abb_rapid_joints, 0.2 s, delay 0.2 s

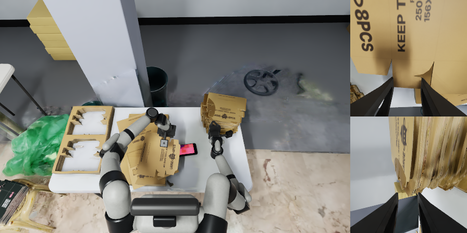R joints 3 34 -14 -103 120 -19 10, 565 -269 140, 94 -7 -33, -33 2 -94, 28. L joints -50 17 -52 -71 -52 -58 -72, 470 24 163, 2 1 -100, 14 99 1, 39. Camera -81 -35 1260, 53 1 -85, -1 -100 -1
T_ROB_R: MoveAbsJ [3.2,34.0,-14.2,-102.9,119.7,-19.1,10.5], vmax, fine, tool0;
T_ROB_R: g_MoveTo 28.4;
T_ROB_L: MoveAbsJ [-50.3,17.1,-52.0,-70.9,-52.4,-58.4,-72.2], vmax, fine, tool0;
T_ROB_L: g_MoveTo 38.8;

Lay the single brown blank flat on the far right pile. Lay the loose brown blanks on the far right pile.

T_ROB_R: MoveAbsJ [8.4,37.1,-12.5,-107.2,120.1,-16.4,4.8], vmax, fine, tool0;
T_ROB_R: g_MoveTo 39.9;
T_ROB_L: MoveAbsJ [-50.0,12.0,-49.2,-65.2,-57.4,-65.4,-70.3], vmax, fine, tool0;
T_ROB_L: g_MoveTo 26.5;
